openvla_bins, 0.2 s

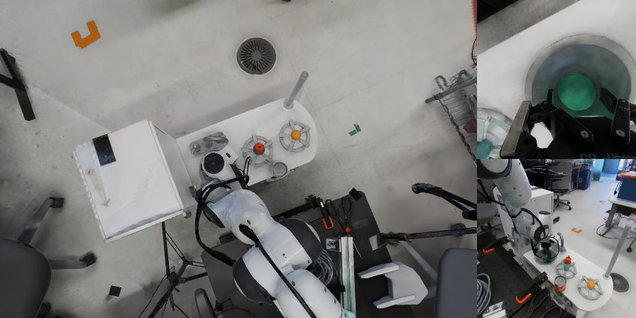R -79 42 1341, 0 9 100, -100 -3 0, 78. Camera 1332, 0 -9 -100

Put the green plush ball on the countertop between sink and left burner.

128 129 138 128 128 128 232
